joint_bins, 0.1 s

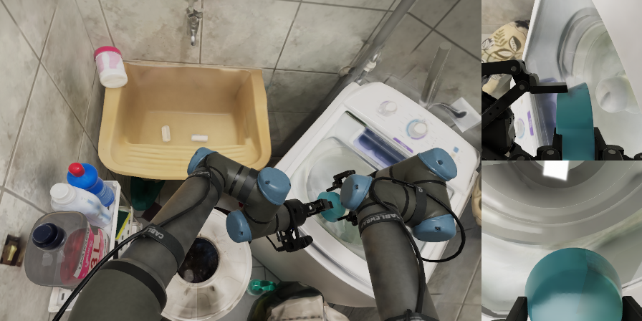R joints -88 -115 -87 -74 110 60, 617 -238 956, -12 31 -94, -86 -51 -5, 85. L joints -100 -120 -92 -176 -47 -66, 600 -210 961, 49 -80 -36, -14 34 -93, 29. Camera 285 91 1721, 45 -3 -89, 24 -96 15

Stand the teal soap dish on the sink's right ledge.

128 129 130 125 128 128 255 128 128 128 128 128 128 0
